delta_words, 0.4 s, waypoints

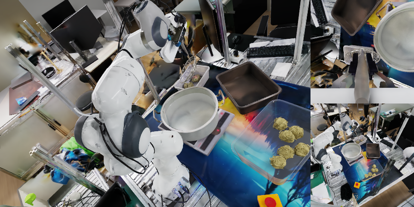R -49 513 829, 29 92 28, -55 39 -74, 12. Camera 1006, -27 66 70, 93 38 0

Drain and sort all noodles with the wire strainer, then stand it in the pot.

R right 18 down 41 near 111 ccw 1 tipleft 18 close 12
